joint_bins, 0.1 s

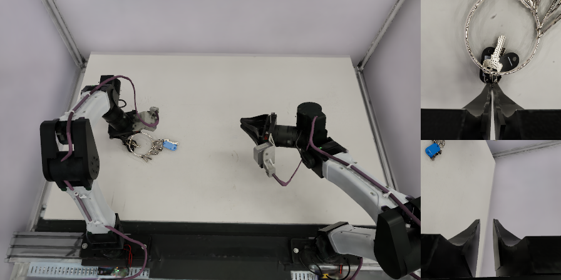R joints 22 71 41 9 -54 -87, 297 -60 230, 22 95 -22, 37 13 92, 12. L joints 3 106 75 -53 14 88, 351 324 54, 7 -24 -97, -99 -9 -5, 2. Camera -171 21 956, 50 1 -87, 2 -100 0

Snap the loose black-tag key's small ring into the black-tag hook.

128 128 128 128 128 128 30 130 129 128 128 128 130 0
